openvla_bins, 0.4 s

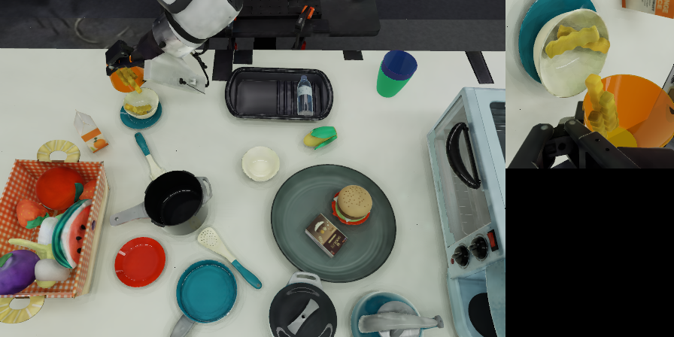R -289 -209 848, -74 29 61, -65 -6 -76, 76. Camera 749, 0 -45 -89

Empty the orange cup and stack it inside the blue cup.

129 131 123 149 107 122 104
